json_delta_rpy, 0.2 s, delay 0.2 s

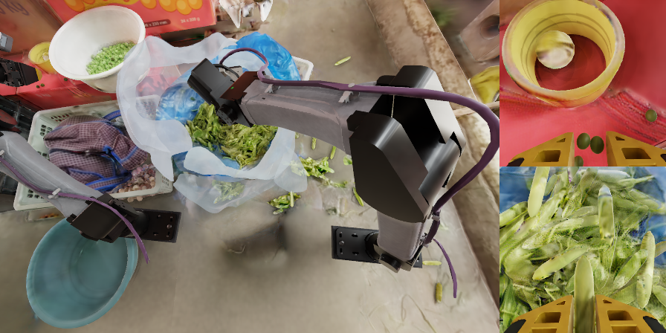R 344 74 247, 57 11 -82, 21 -98 1, 11. L 417 718 272, 66 -11 -74, -17 -99 0, 17. Camera 25 -16 737, 28 7 -96, 9 -99 -5

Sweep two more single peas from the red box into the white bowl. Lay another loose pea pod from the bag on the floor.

{"right": {"grip": 0.10}, "left": {"grip": 0.16}}
